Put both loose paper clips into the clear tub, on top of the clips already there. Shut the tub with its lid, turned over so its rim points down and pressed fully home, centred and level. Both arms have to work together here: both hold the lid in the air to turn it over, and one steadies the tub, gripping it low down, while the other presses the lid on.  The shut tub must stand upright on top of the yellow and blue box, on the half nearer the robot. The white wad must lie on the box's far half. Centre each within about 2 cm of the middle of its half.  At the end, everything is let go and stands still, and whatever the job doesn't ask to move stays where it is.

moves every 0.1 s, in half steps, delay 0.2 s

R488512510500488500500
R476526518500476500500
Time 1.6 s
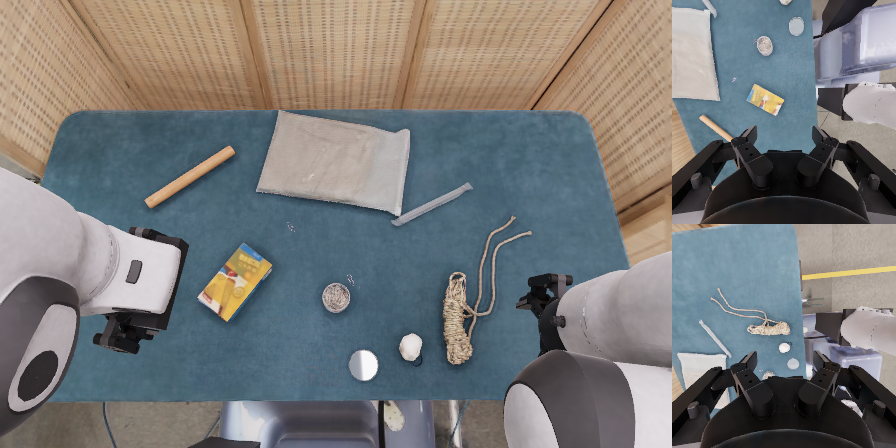C569 R563638260500600500490500400085e550555142 L440637274500600502487502401085e425555155

R463540528500468500500
R461544531500464500500
R462540532500462500500
R463540530500462500500
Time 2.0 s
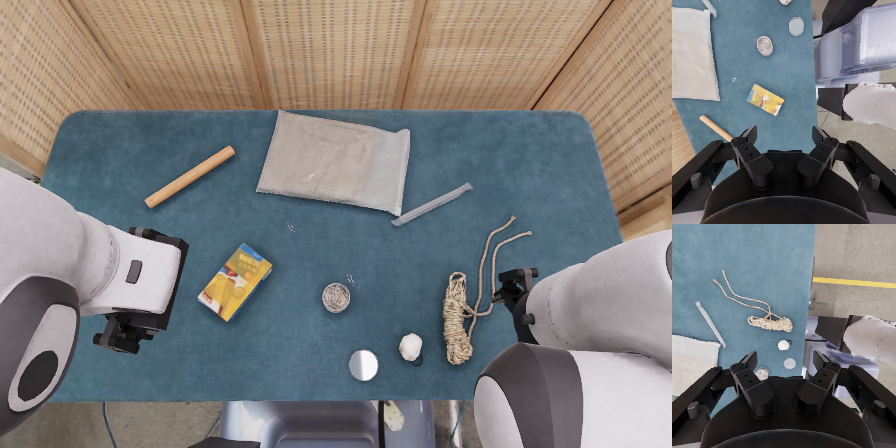C569 R557644264500600500510500400085e553553147 L440637274500600502487502401085e425555155

R464542532500462500500
R462542532500464500500
R462542532500464500460
R462538532500462500460
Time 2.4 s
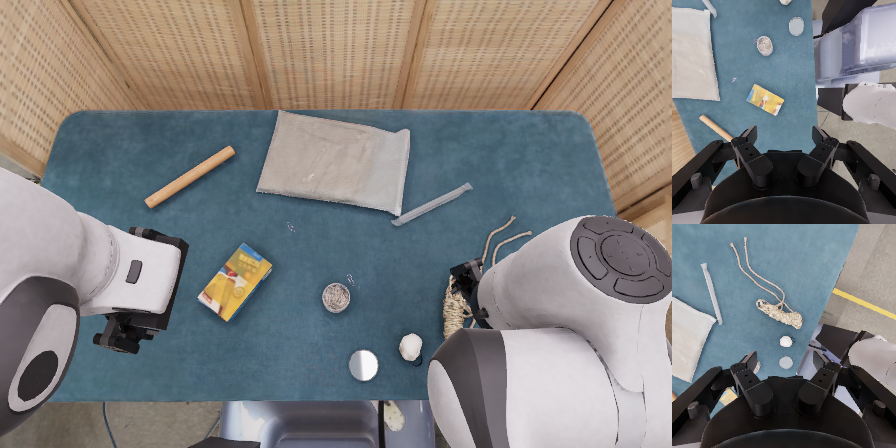C569 R549652270500600500538500407085e555549157 L440637274500600502487502401085e425555155

R464538532500462500460
R464540532500462500460
R464542532500462500460
R462542532500464500467
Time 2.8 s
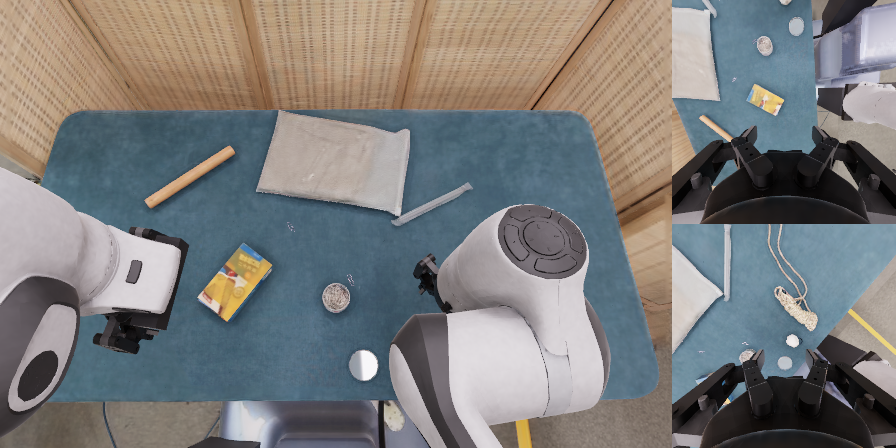C569 R540661276500600499563499422059e555547169 L440637274500600502487502401085e425555155

R462540534500464500476
R462540534500462500486
R464540532501462502495
R464540532501464502500
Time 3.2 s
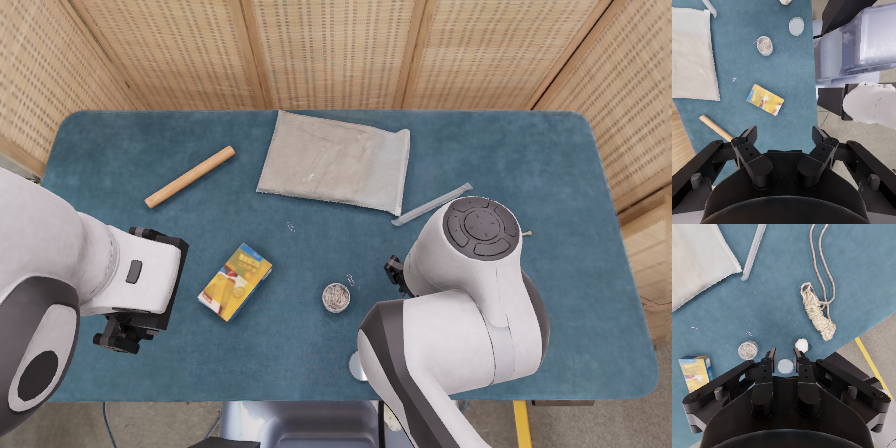C569 R532670282500600499582499443024e553546182 L440637274500600502487502401085e425555155

R462542532500464500500
R460542533500462500500
R460542533500462500500
R462540532500464500500
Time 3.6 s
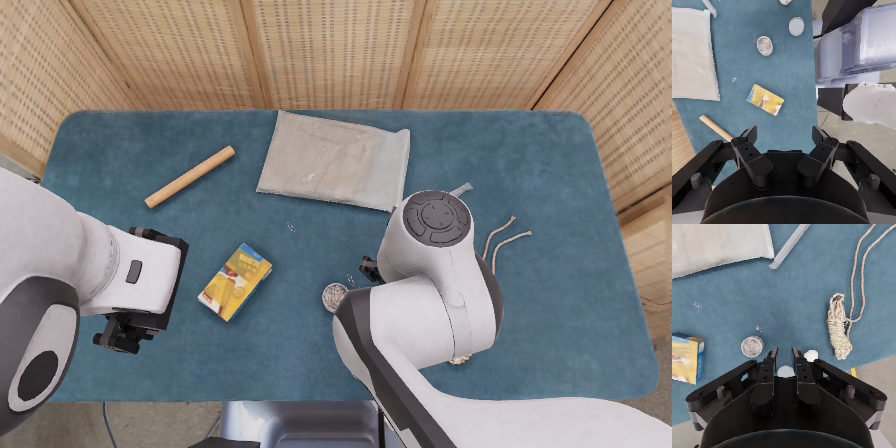C569 R524678288500600500595500469021e549548195 L440637274500600502487502401085e425555155

R462540532500462500500
R460542533500462500500
R465546529500464500500
R472544525500466500500
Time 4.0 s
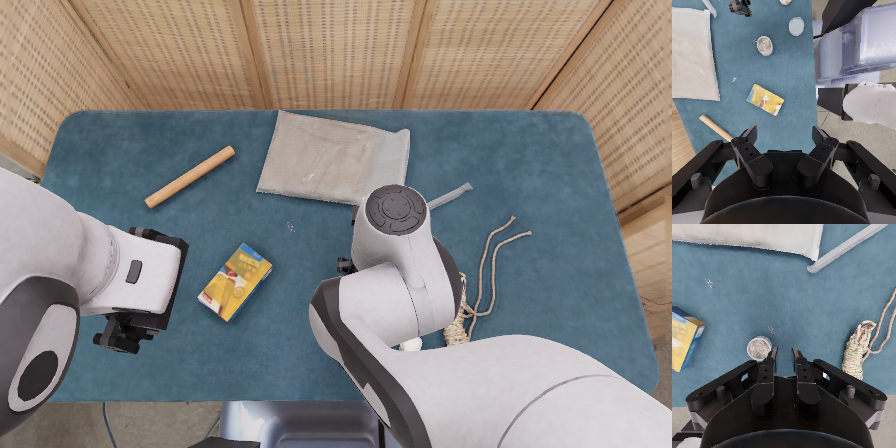C569 R516687294500600500600500498021e545552207 L440637274500600502487502401085e425555155

R484528517500478500500
R489522514500484500500
R491522511500482500500
R488528510500482500500
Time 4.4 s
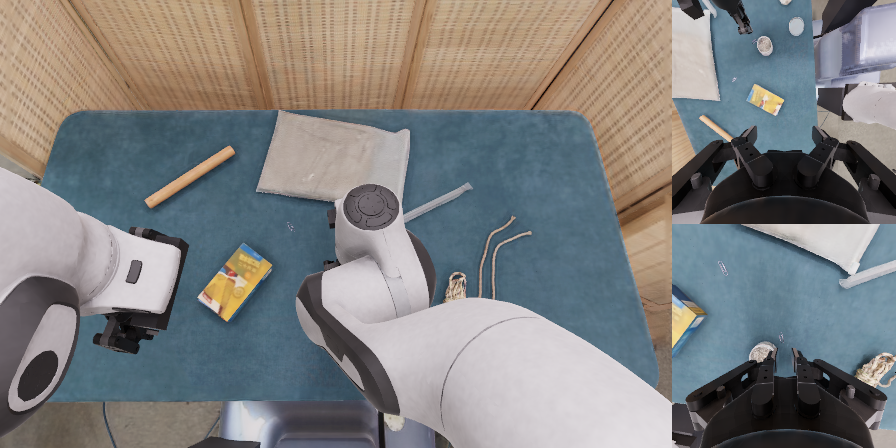C569 R510695298500600499598500519021e541556216 L440637274500600502487502401085e425555155

R490524509500486500500
R495512510500492500500
R496510507500492500500
R497514505500490500500
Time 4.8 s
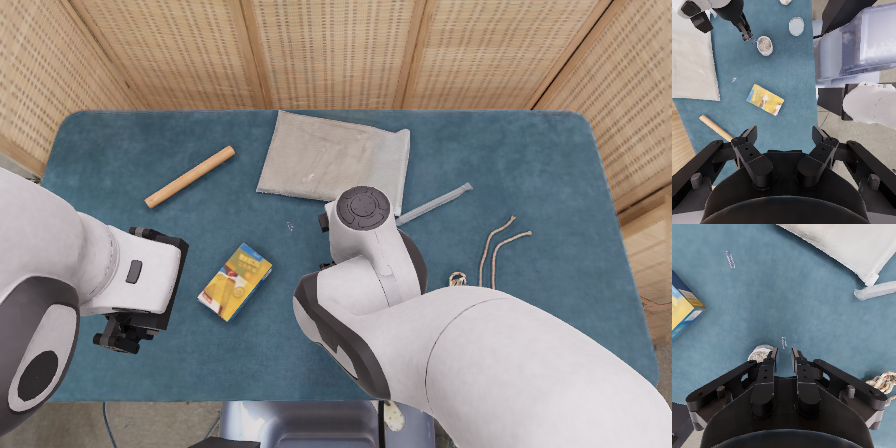C569 R508699300500600499596500529021e540559220 L440637274500600502487502401085e425555155

R497516505502492499500
R496516507502492499500
R497512505500492500500
R497506503
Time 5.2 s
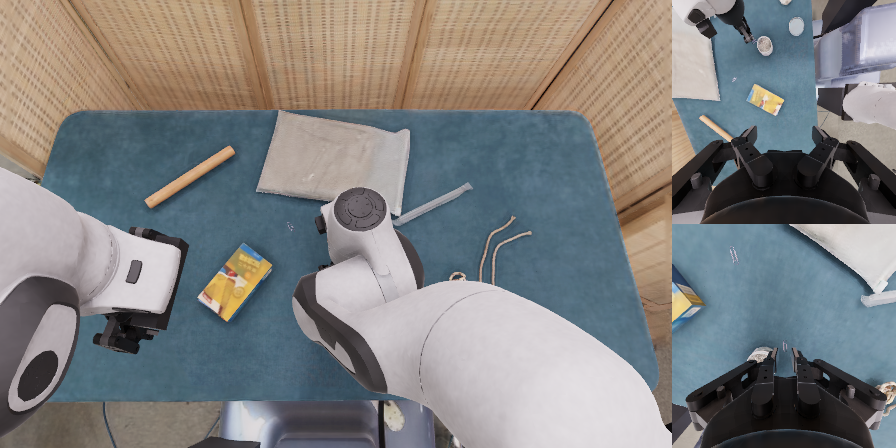C569 R508702300500600500594500535021e540560222 L440637274500600502487502401085e425555155

hold
hold
hold
hold
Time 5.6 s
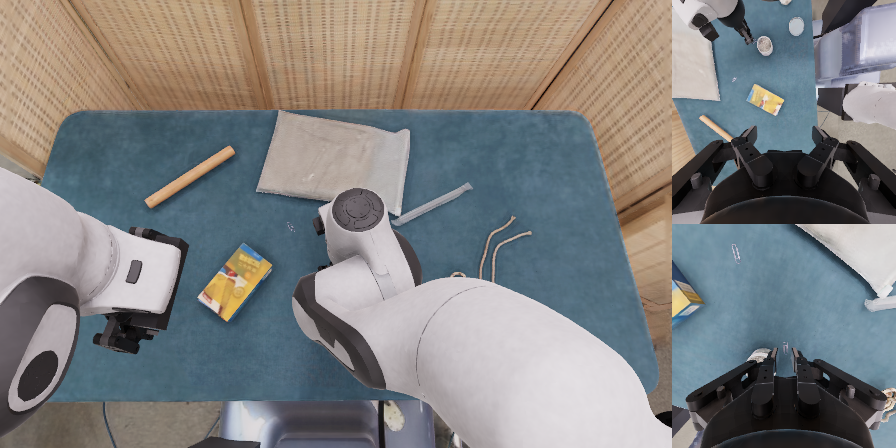C569 R507703301500600500593500538021e540561223 L440637274500600502487502401085e425555155

hold
R501506502
R501514502
R501516502
R501514502502498499500
R501512502
R502512501500498500500
R502514499
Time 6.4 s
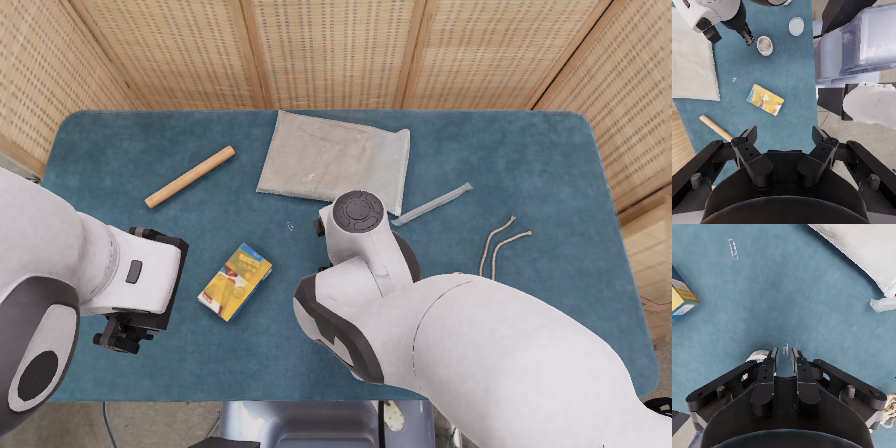C569 R507706301500600499592500538021e539562225 L440637274500600502487502401085e425555155

R501512502500498500500
R499512502
R501514502502498499500
R502514501
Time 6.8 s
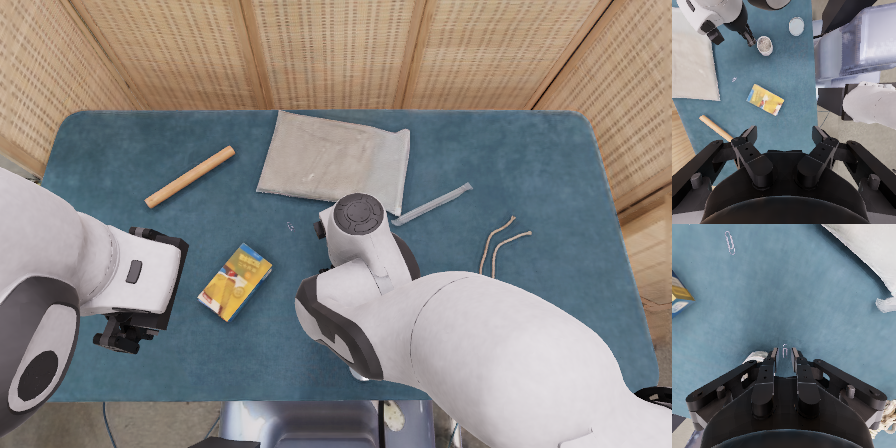C569 R507708301500600499592500539021e539563226 L440637274500600502487502401085e425555155

R502512501
R501510502
R501510502
R501510502
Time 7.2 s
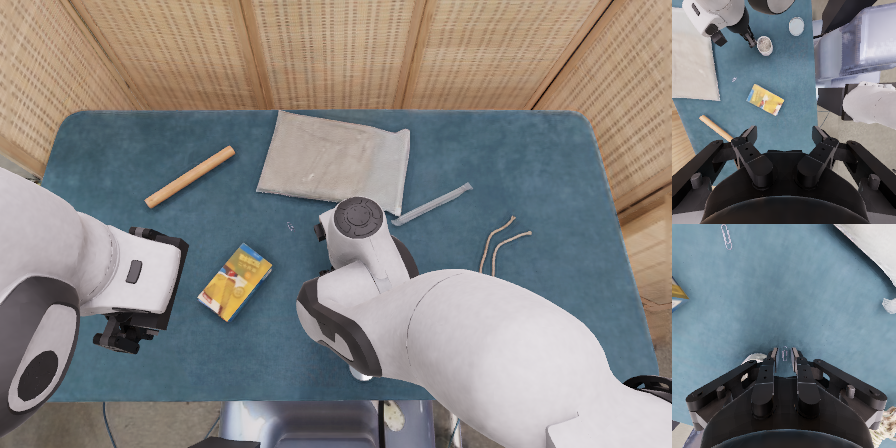C569 R508711301500600499592500540021e539564228 L440637274500600502487502401085e425555155

R501510502
R501508502
R501508502
R501508502
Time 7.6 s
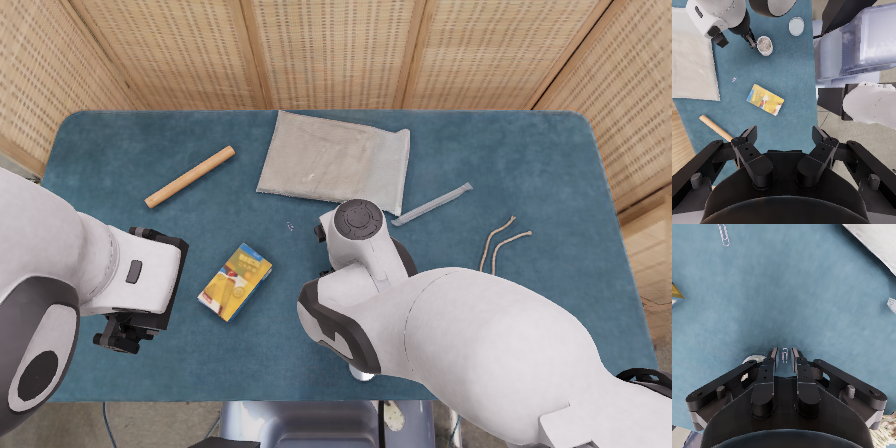C569 R508712301500600499592500540021e538565229 L440637274500600502487502401085e425555155

R501510502
R500500500
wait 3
R500500500500500500479
R500502500500500500479
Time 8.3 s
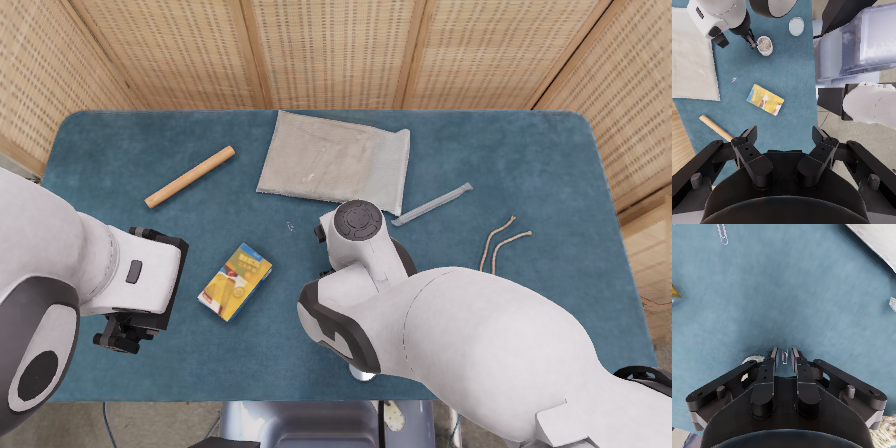C569 R508713301500600499592500540021e538566229 L440637274500600502487502401085e425555155

R502502499500500500482
R499502498500500500491
R499502498500500500494
R499502498500500500494
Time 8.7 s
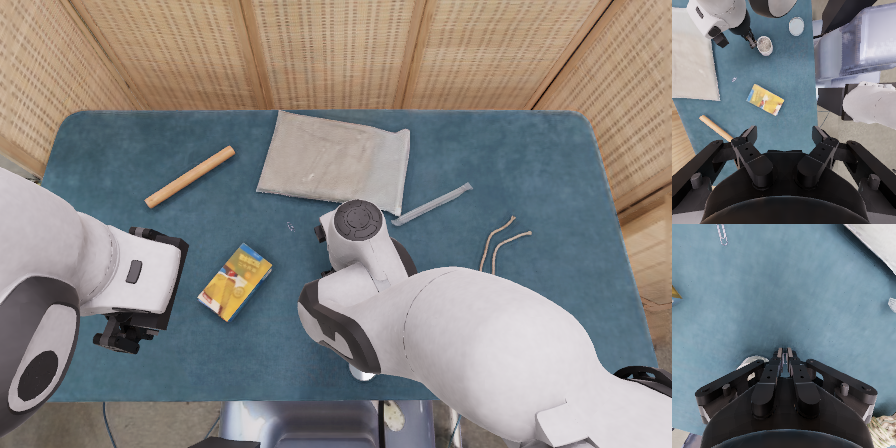C569 R508713301500600499592500540006e538565229 L440637274500600502487502401085e425555155

R499478498500500500494
R499456498
R499428498
R501420498
R501456498
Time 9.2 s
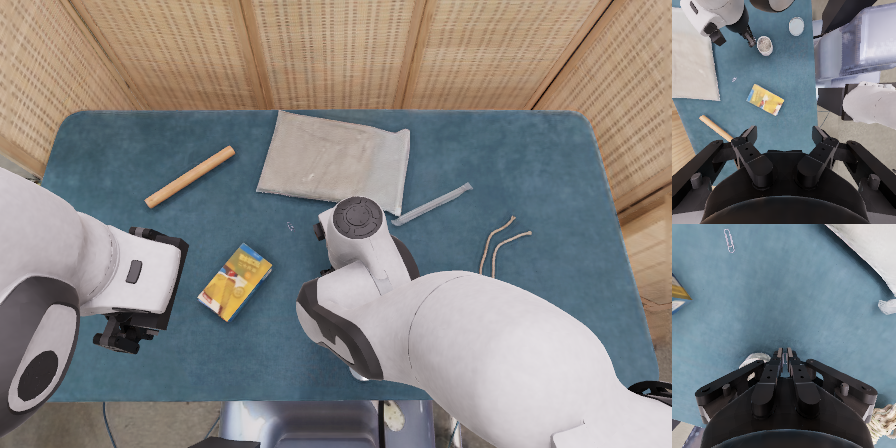C569 R507707301501600500592499540006e539563226 L440637274500600502487502401085e425555155

R501490498
R499510498
hold
R501494502
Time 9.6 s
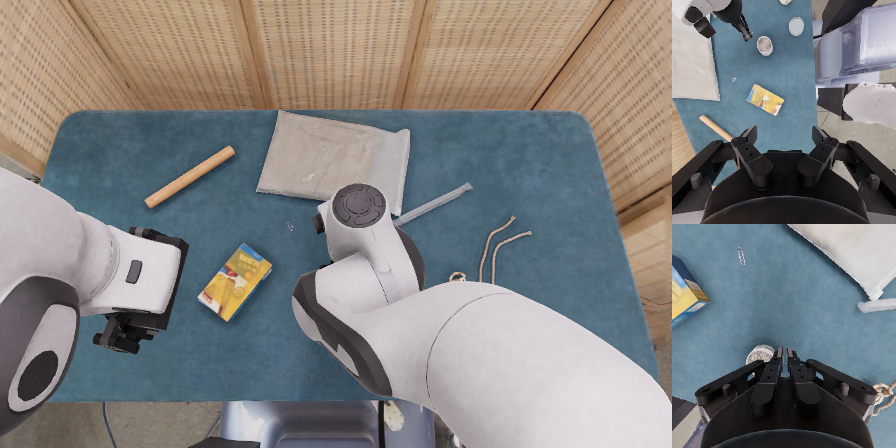C569 R508700300501600499592499540006e541559220 L440637274500600502487502401085e425555155

hold
hold
hold
hold
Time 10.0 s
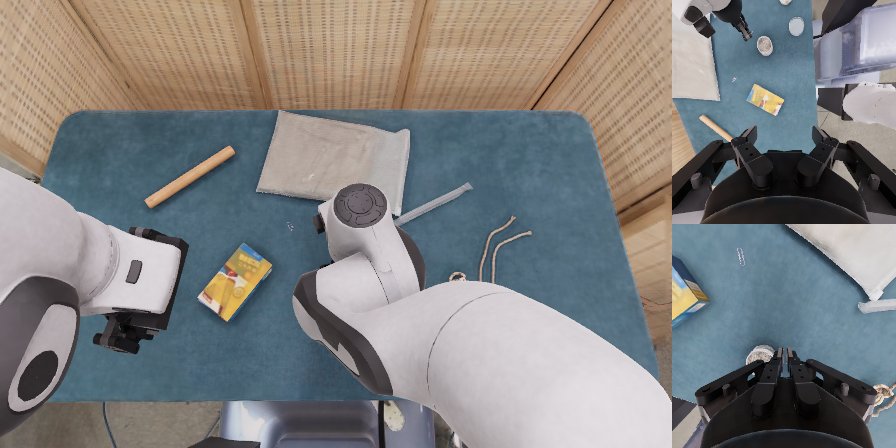C569 R508699301501600500592500540006e541559220 L440637274500600502487502401085e425555155

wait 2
R490500486500494500494
R477498473500490500494
R469496459500486500494
R470494457500484500494
R476498463500488500494
R481502472502490499494
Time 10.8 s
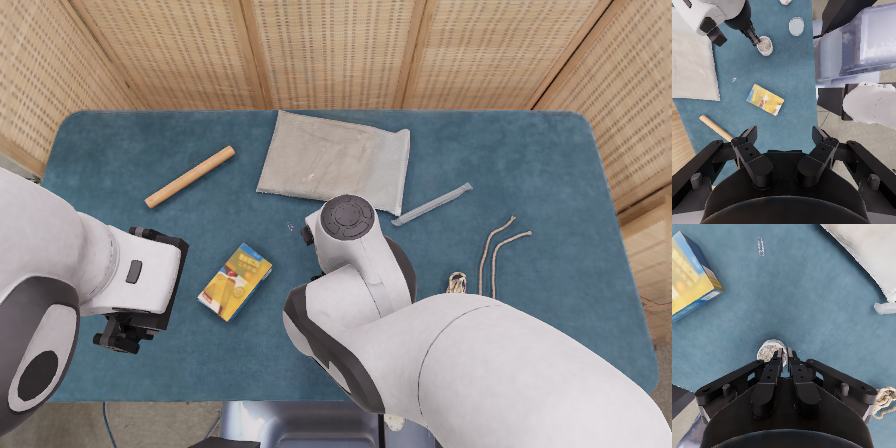C569 R502699295500600499588500548006e540558218 L440637274500600502487502401085e425555155

R486510481502492499494
R491516484502494499494
R496522493
R499524496
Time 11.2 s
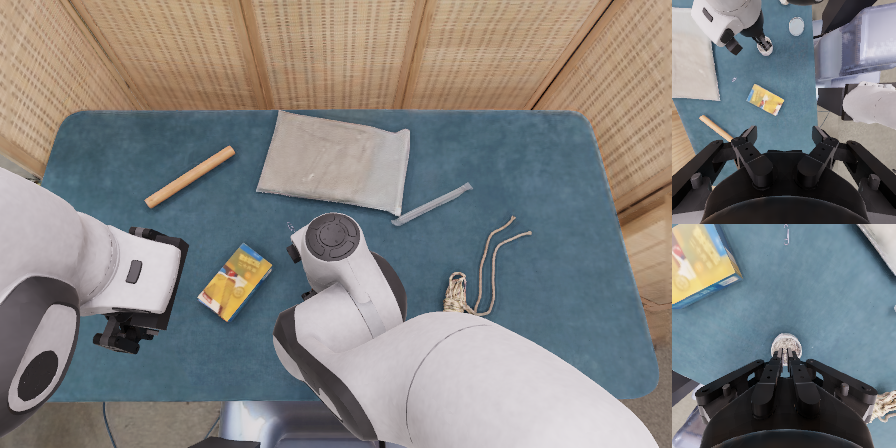C569 R498700289500600499584500554006e539557217 L440637274500600502487502401085e425555155

R500514500500500500514
R501502502500500500511
R501496502502500499510
R500498500
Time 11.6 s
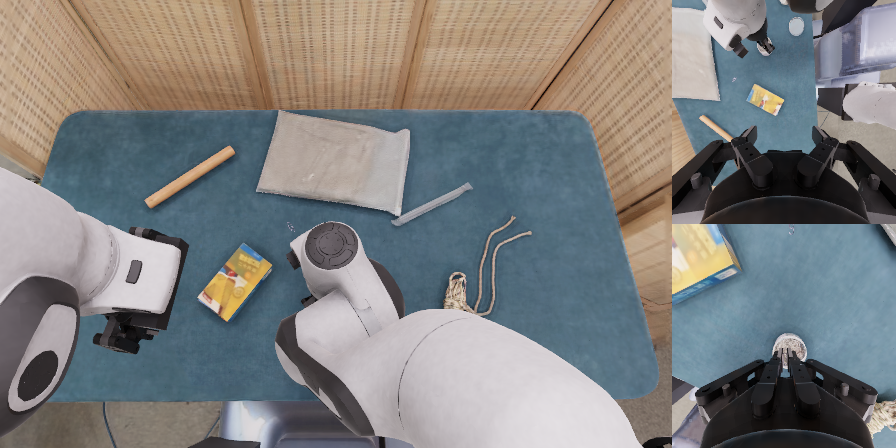C569 R498704288500600499584501555011e538558219 L440637274500600502487502401085e425555155

R497476505
R495452510
R483456532
R471480549
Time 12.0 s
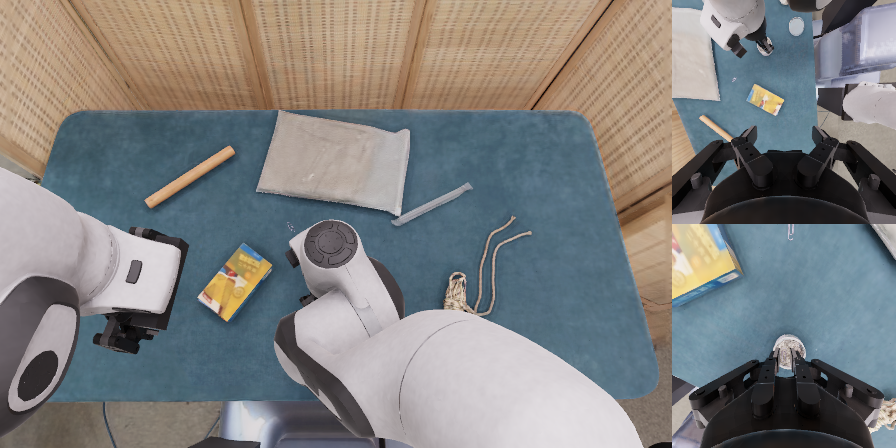C569 R498701289500600500584500555017e538558219 L440637274500600502487502401085e425555155

R464506561498500501507
R466508560498500501507
R466500560499500498505
R466500560
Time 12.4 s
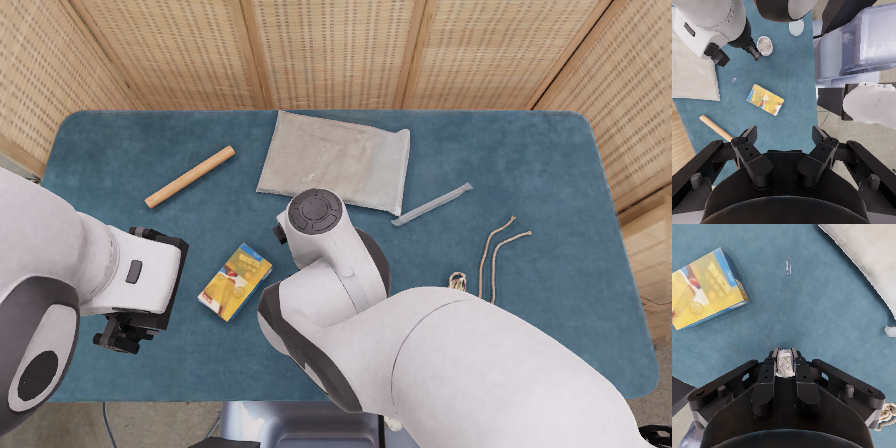C569 R492697299499600499584501555021e537560221 L440637274500600502487502401085e425555155

R466504560
R466504560
R469502562
R466502560
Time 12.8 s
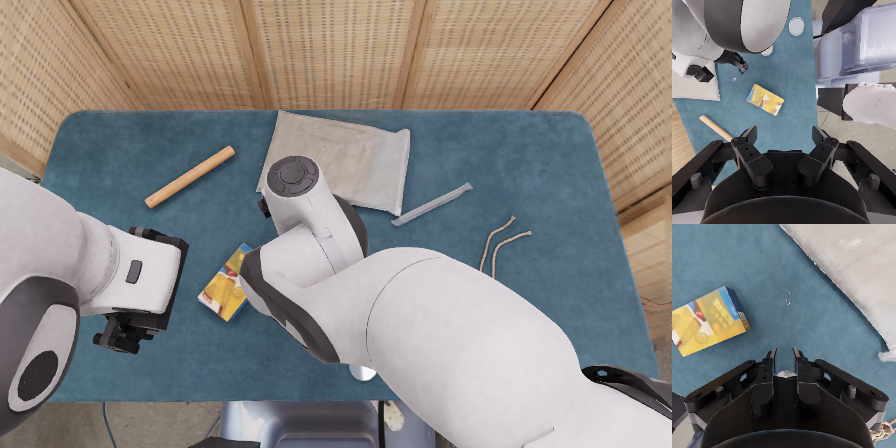C569 R484697311500600499584501555024e534567229 L440637274500600502487502401085e425555155

R468504560
R470506553
R480504537
R487512525
